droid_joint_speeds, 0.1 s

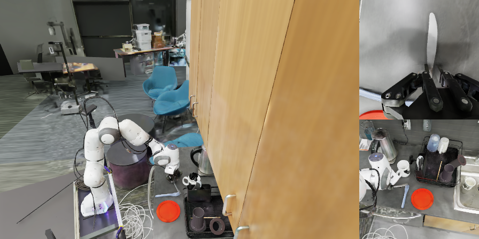R joints -13 11 -1 -134 -1 146 77, 510 -126 13, 2 0 -100, 100 -1 2, 21. Camera 81 -1112 1205, 37 77 -51, 90 -43 0

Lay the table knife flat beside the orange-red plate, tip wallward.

[-0.02, -0.02, 0.00, 0.00, 0.03, -0.10, -0.04, 1.00]
